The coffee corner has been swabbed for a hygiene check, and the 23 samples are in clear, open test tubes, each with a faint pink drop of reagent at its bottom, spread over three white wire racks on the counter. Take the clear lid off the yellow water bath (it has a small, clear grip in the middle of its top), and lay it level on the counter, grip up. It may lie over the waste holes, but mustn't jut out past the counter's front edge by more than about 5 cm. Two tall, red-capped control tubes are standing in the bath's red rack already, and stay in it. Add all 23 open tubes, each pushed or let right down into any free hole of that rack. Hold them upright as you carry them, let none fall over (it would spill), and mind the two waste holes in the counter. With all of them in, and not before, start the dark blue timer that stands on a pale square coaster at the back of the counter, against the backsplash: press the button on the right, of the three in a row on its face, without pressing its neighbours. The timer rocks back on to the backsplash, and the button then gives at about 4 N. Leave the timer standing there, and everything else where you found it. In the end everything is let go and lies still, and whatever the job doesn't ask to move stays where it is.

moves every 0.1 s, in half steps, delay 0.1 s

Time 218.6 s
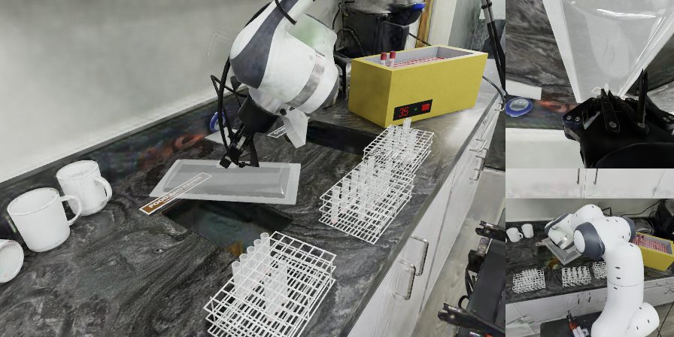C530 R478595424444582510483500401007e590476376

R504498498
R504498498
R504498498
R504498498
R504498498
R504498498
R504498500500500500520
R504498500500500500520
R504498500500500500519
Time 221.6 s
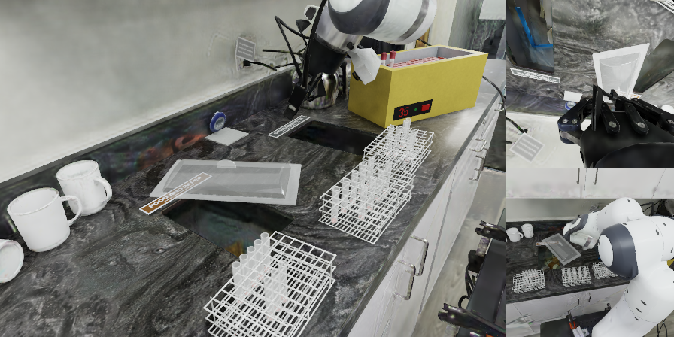C530 R519570434457588519461501408027e623455362

R650484521485548489500
R632484522481566491500
R620484523477582494500
R612484524475594494500
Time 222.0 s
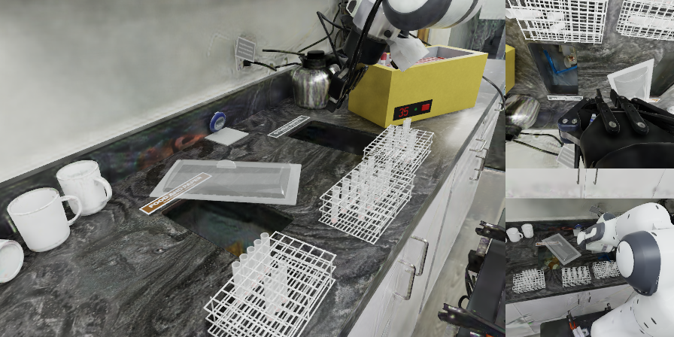C530 R542570438468592521439497421027e636452358

R608484526473600494500
R607484530473602494500
R605484534473604494500
R603484536475604494500
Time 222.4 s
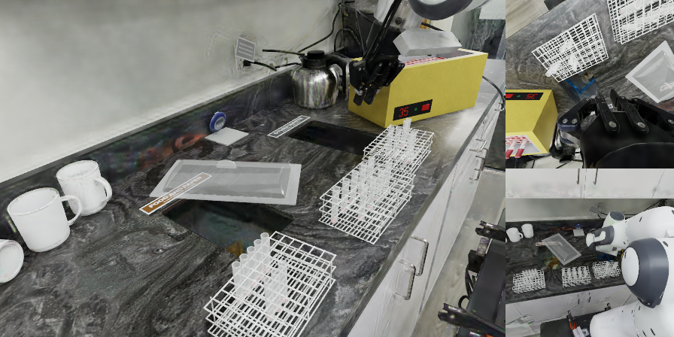C530 R559569442482596519409491461027e642452354

R599484541475604494500
R598482545475604492500
R590484545475602492500
R581484544475600490500
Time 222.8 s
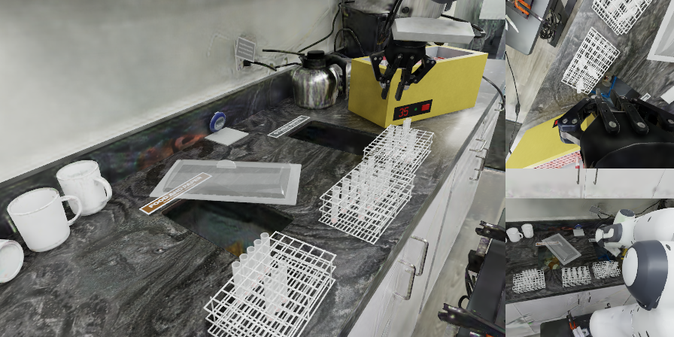C530 R576568446492599512401491513027e644452352

R565496541477588492500
R549508538479576492500
R533534536486552495500
R522554532492532495500
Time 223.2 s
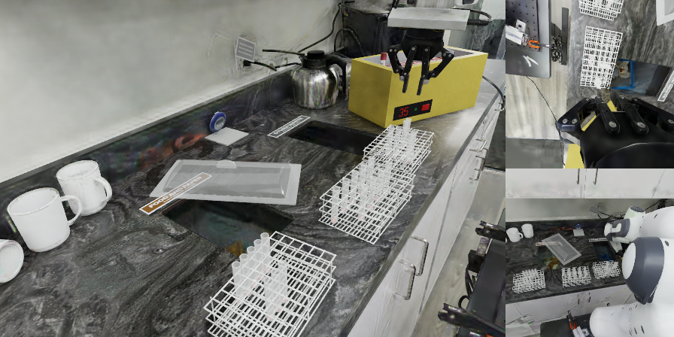C530 R588568449498600503415497553027e643452353

R510560527496516496500
R502558528498510498500
R496550524500508500500
R496542522502506500500
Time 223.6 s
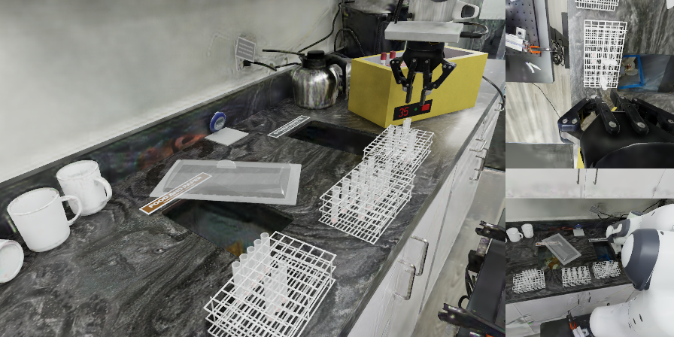C530 R590575451500600499419501559027e640452358

R495532520502506500500
R495526518502506500500
R495520516502506500500
R495516516502506500500
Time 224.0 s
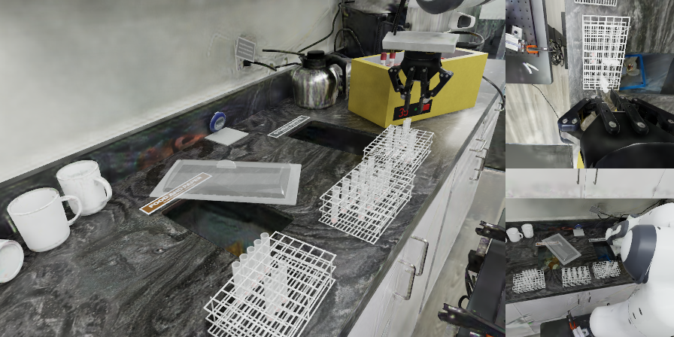C530 R590579451501600499420501560027e638452361

R495512516502506502500
R495510516502506502500
R495508516
R497508516
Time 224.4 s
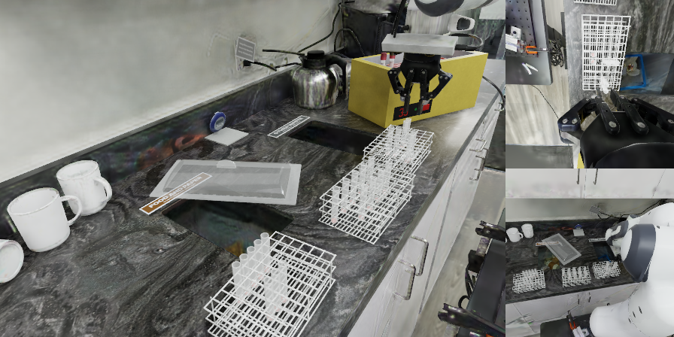C530 R590580451500600499420501560027e638452361

R497508516
R497508514
R495506510
R494502506
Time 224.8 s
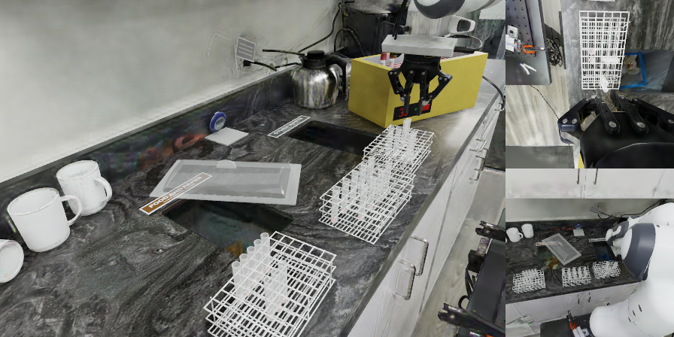C530 R591581452500600499421500561027e637453362

R492498505
R494496504
R496494504
hold
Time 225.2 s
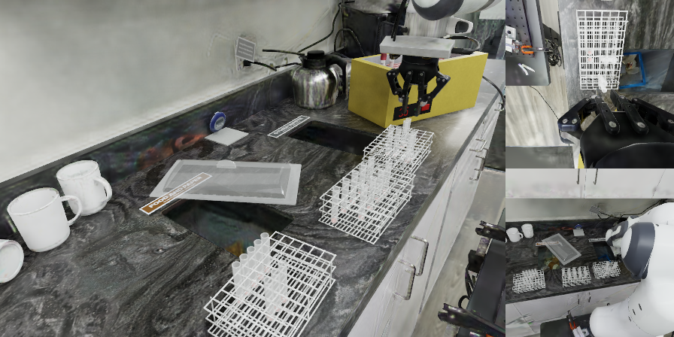C530 R590581453500600500421500562027e637453363

hold
hold
R502500496
R502500496
R502500496
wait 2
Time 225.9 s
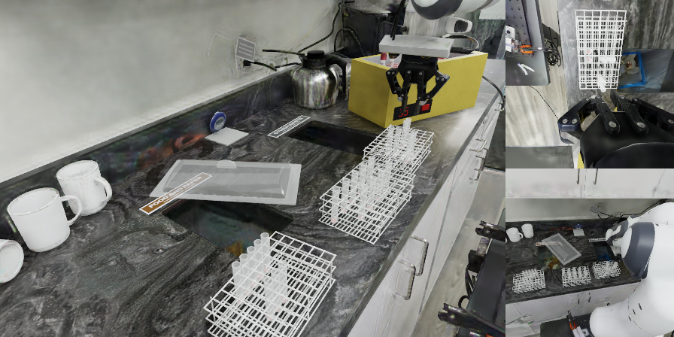C530 R590581453500600500421500562027e637453363

hold
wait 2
R502508502
R502518502
R502528502
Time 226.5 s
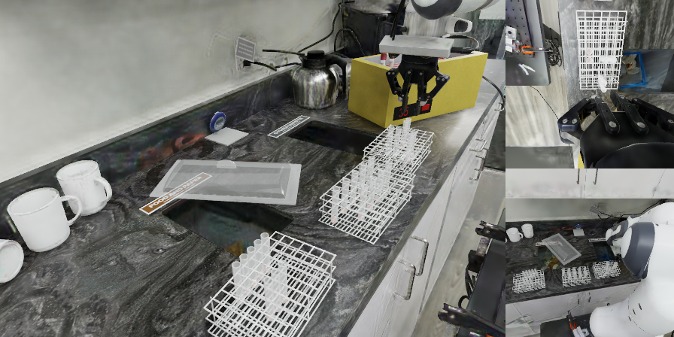C530 R590581453500600499421500562027e637453363

R502536504
R500538506
R498540506
R498534506
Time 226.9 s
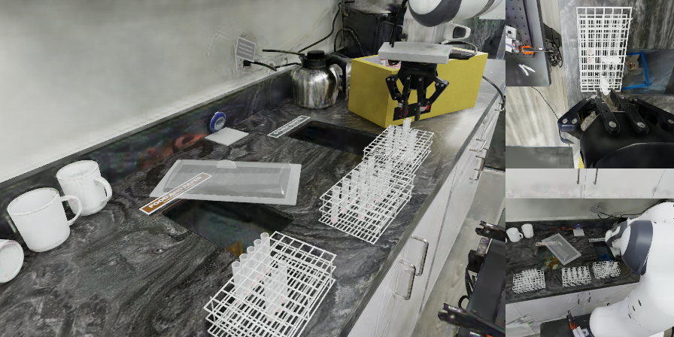C530 R590585453501600498421502562027e635453366

R498528504
R498518504
R498512502
R498508502
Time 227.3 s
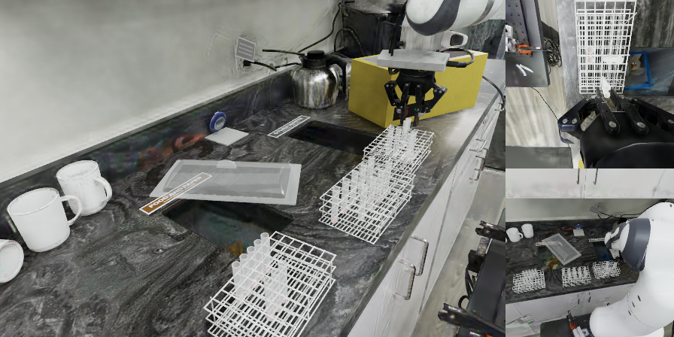C530 R590588453502600498421503562027e634454368

R498506502
R498506502
R498506502
R500506500
R502506498
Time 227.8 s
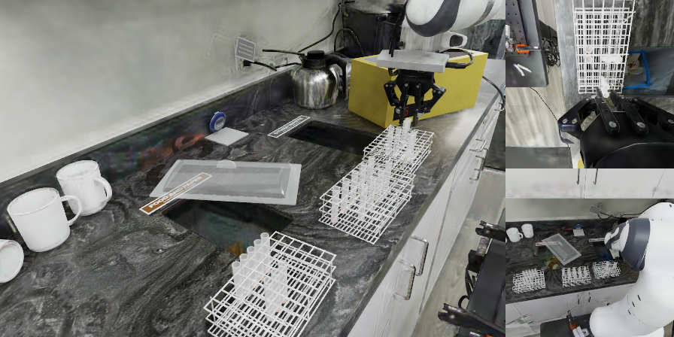C530 R590589454501600499422501562027e633454368

R502502498
hold
hold
hold
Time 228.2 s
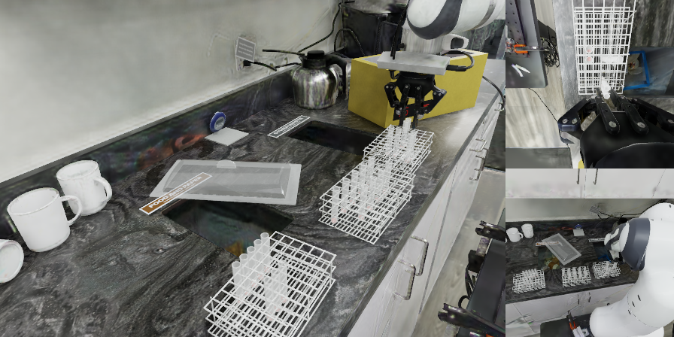C530 R590590454500600500422500562027e633454368

hold
R500498498500498500473
R500498498500500500473
R500498498500500500476
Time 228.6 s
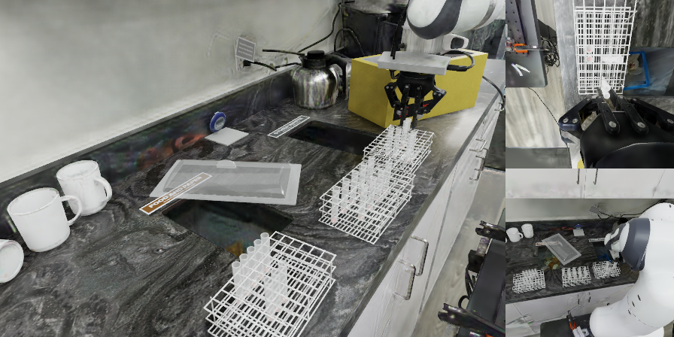C530 R590590454500600499421500562019e633454368

R500498498500500500486
R500498498500500500488
R500498498500500500488
R500498498500500500488
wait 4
R502478498
R504460498
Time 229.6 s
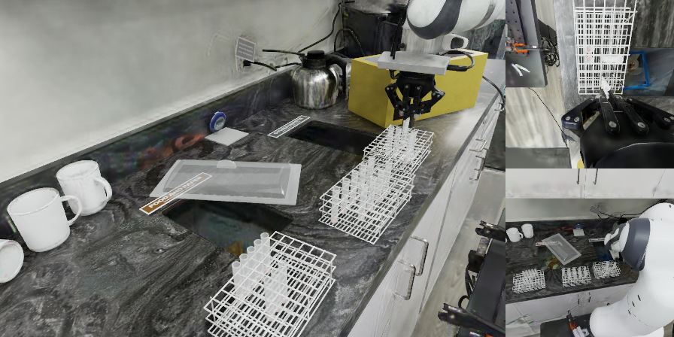C530 R590589454500600500421500561011e634454368

R504440496
R506428494
R506422496
R506422500
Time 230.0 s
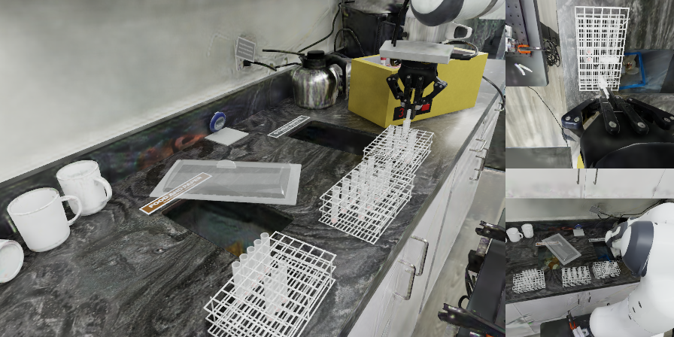C530 R590582453499600500421499561011e636453364

R506420502
R506420504
R509394509
R513370515500500494490
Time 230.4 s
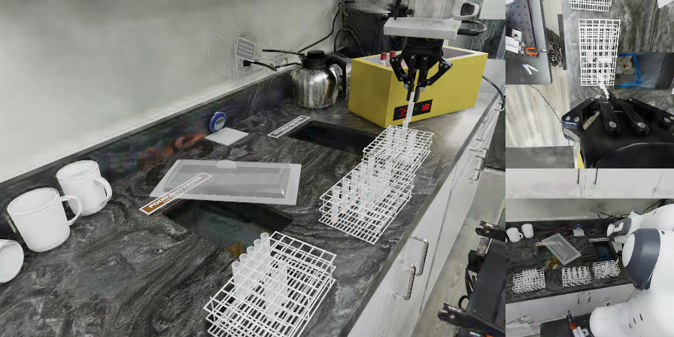C530 R589571452497600500421498561011e641452357

R534354550502472494490
R556350582502442494490
R565368622500442494490
R563388650499452492490
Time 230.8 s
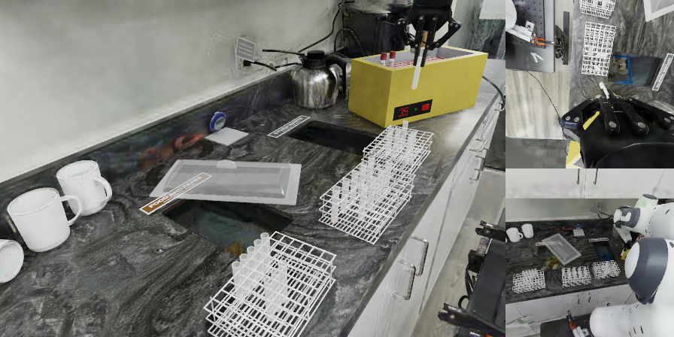C530 R593550458497600501412496548011e645452353

R559428668497448490490
R554460683497438488490
R557490696495428488490
R561506706493422490490
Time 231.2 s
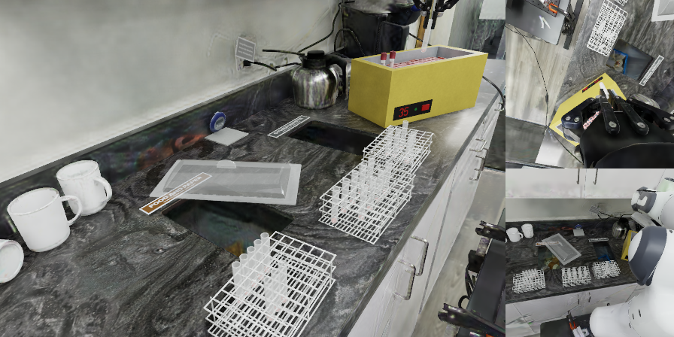C530 R602536478496600503402496521011e642453361

R563512704493424490490
R563512698495426490490
R553528673495434492490
R541544651495442492490
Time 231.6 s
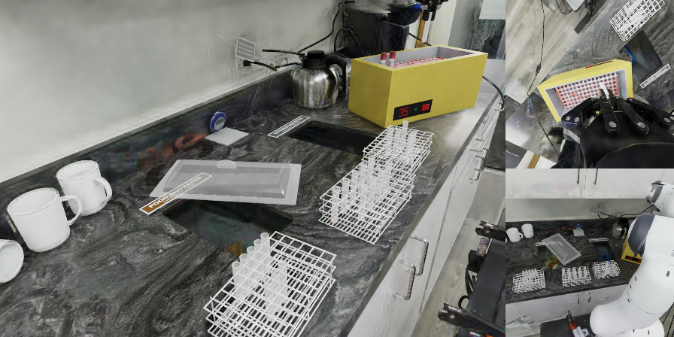C530 R612536503498600502402498483011e634459381

R526566608496462494490
R514580575496478494490
R505576546496490496490
R501566534
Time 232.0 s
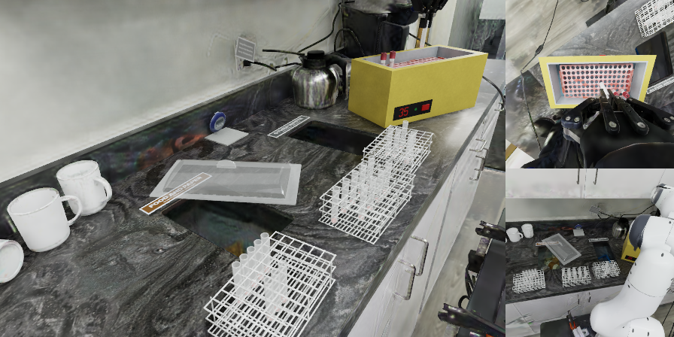C530 R617544515499600501407500464011e630466395

R500552528
R502544524
R503538520
R503534518
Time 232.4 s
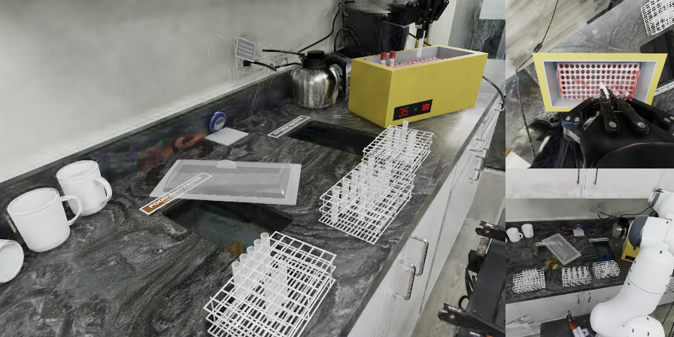C530 R616550517500600500407500462011e629468398

R503532516
R503530514
R503528514
R503524514
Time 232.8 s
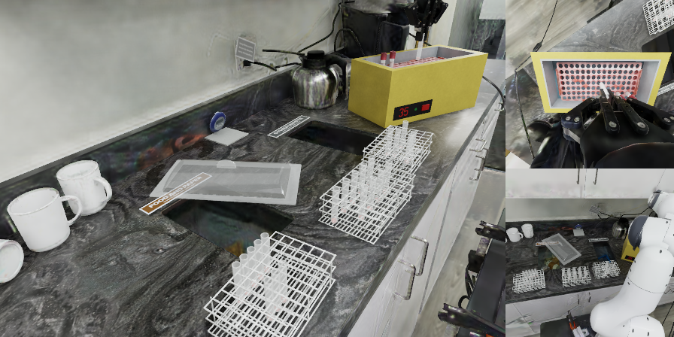C530 R616552518500600500407500462011e629469398

R503522514
R503522514
R503522514
R503520512
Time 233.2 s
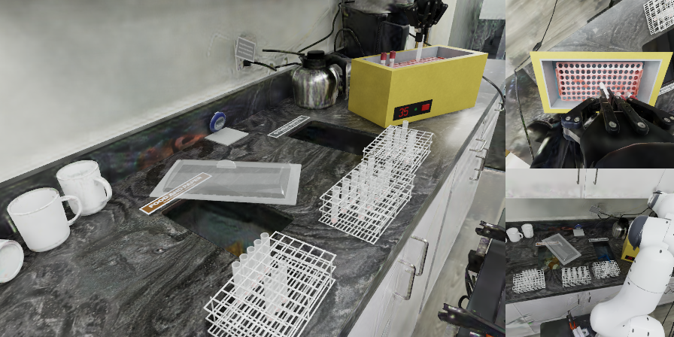C530 R617553518500600500407500462011e629469399

R501514508
R500504506
R498496504
R498492504
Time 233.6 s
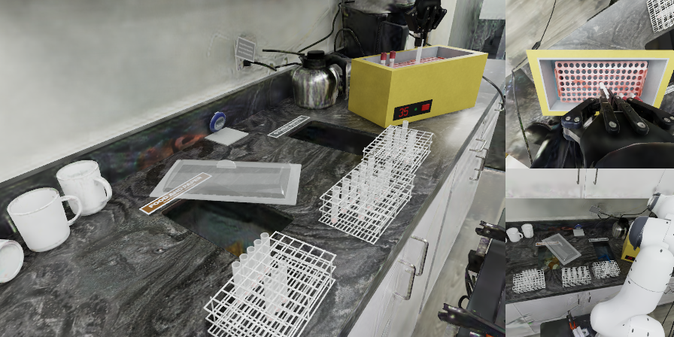C530 R617555519500600500407500462011e629470400

R500492502
R500494502
hold
hold
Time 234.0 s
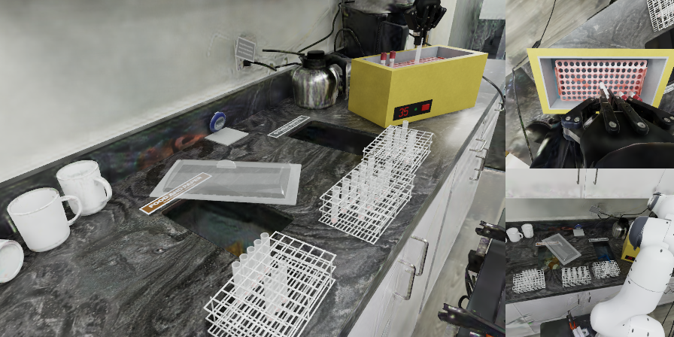C530 R617555520500600501407500462011e629470400

hold
hold
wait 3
R502504500
R502506504
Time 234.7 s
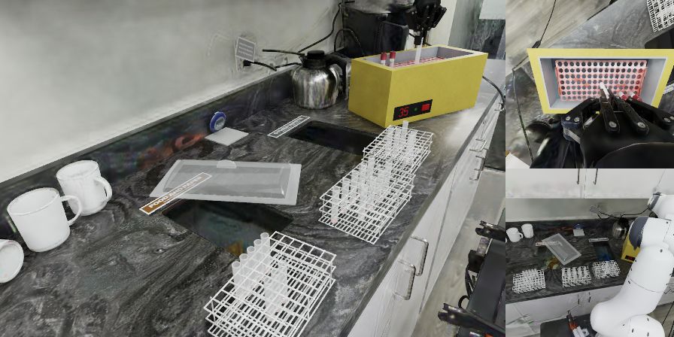C530 R617554519500600501407500462011e629470400

R502510504
R502512504
R500512502
R500510504
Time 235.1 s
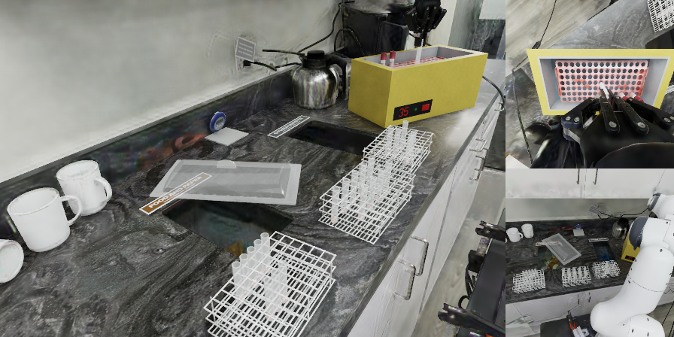C530 R617556519500600500407500463011e629471401

R498510504
R498512504
R498514504
R498516504
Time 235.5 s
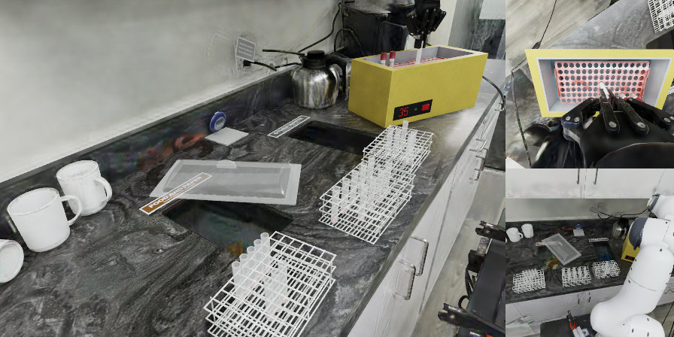C530 R617557519500600499407500463011e629471401

R498518504
R498522504
R498518504
R498520504
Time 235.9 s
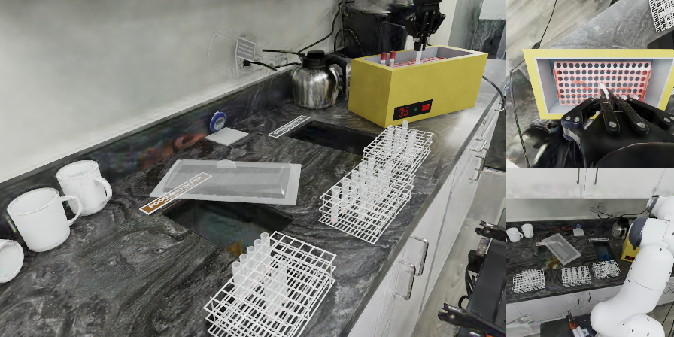C530 R617559519501600499407500463011e628472402

R498520504
R498520502
R498522500
R498524500
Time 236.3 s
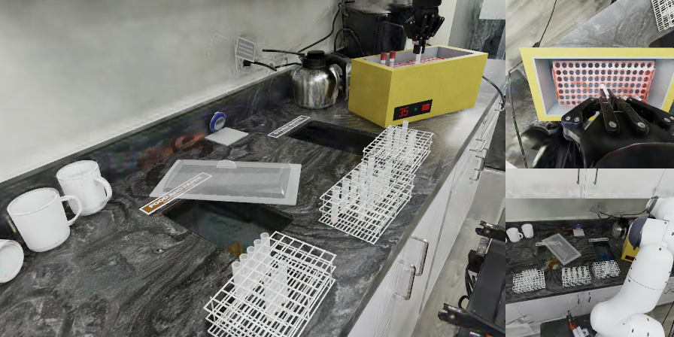C530 R617561520501600498407500462011e628472403

R498524498
R498524498
R498524498
R498522498
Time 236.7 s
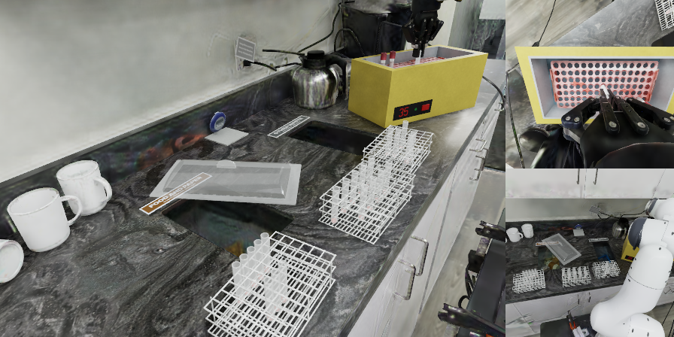C530 R617564520501600498407501462011e628473403

R498524498
R498524498
R498524498
R498518498
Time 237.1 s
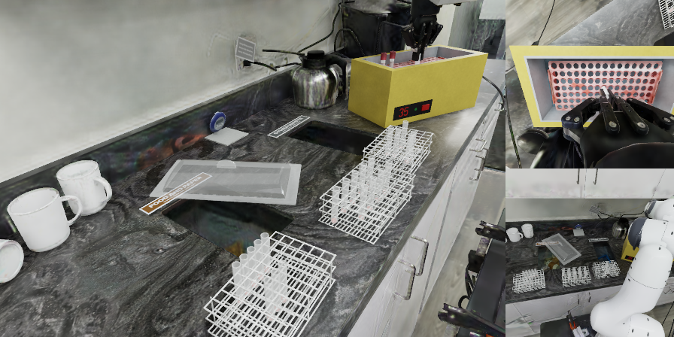C530 R617566520501600498407501462011e628473404

R498512498
R498508498
R498506498
R498504496
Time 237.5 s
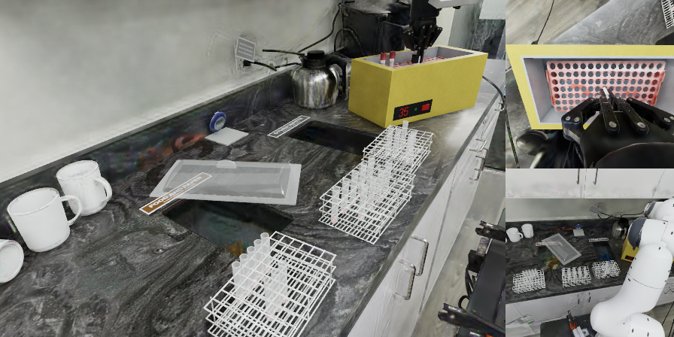C530 R617568520501600499407501462011e627474404

R498500496
R498496494
R498492494
R498492494
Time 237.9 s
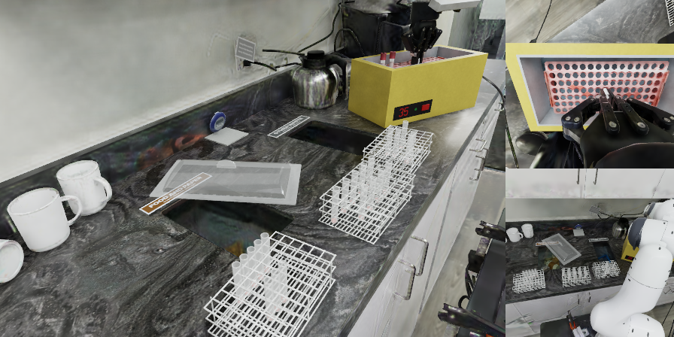C530 R617569520500600500407500462011e628473404

R500494494
R500498496
hold
hold
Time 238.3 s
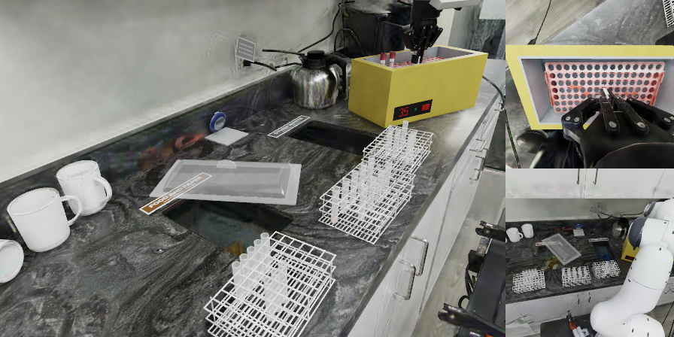C530 R617568520500600501407500462011e628472403

hold
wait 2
R500502500498500498515
R500502500498500498515
R500502500498500498515
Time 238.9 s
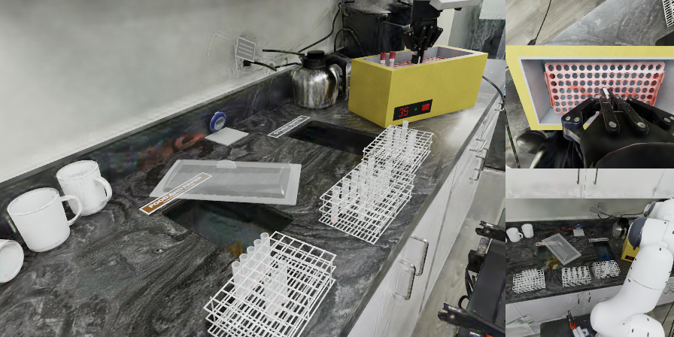C530 R617568520500600501407500462015e628472403

R500502500498500498507
hold
hold
hold
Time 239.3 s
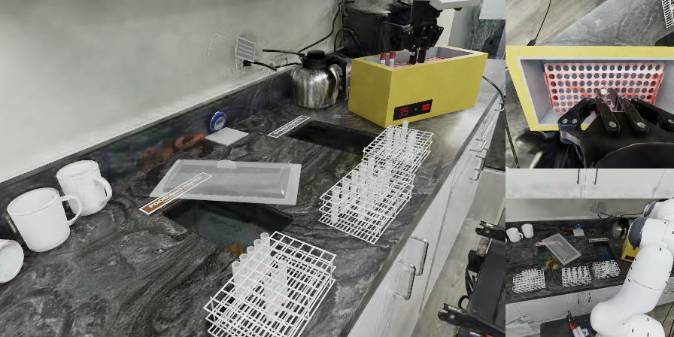C530 R617568519500600500407500462026e628472403

R502500504
R502500506
R502500506
R502498506
R502474506
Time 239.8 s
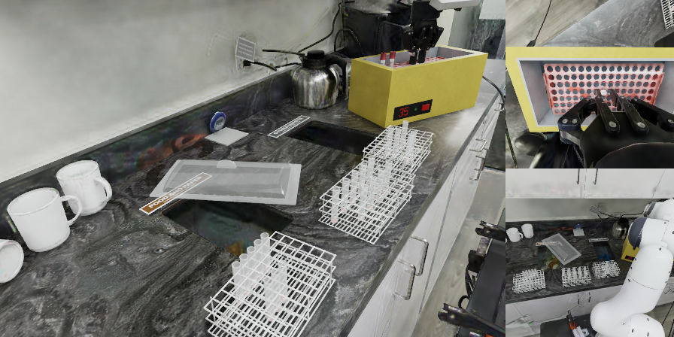C530 R617568519500600499407500462026e628472403

R502448504
R495406486
R489374465
R471386412502486500500
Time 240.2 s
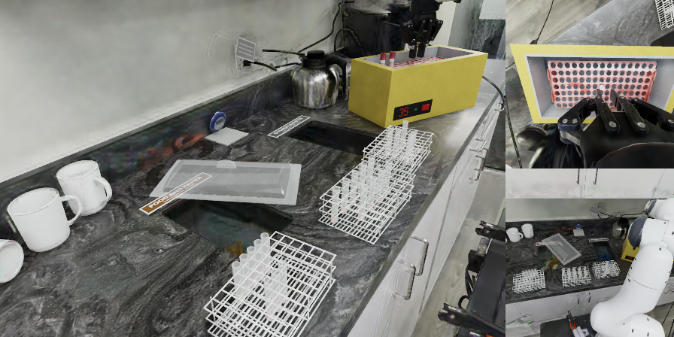C530 R616562520500600499408500461026e628471401

R452410365502474500500
R439448324500466500500
R433476296500462502500
R434496286500458502500
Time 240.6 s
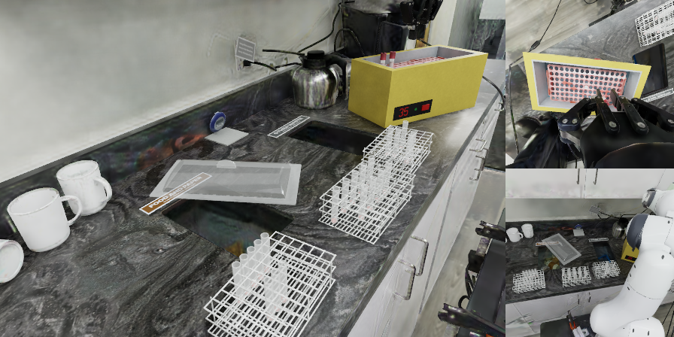C530 R608548506502600499413501451026e630463390

R436508288502454504500
R441536296504458506500
R445560304506464506500
R452584319506468506500
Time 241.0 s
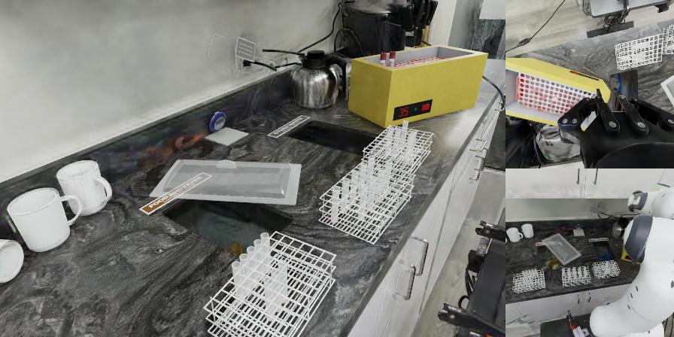C530 R596549480502600497424499435026e635455372

R459598333506468504500
R470600362506474504500
R480600389508476503500
R490590425508484503500
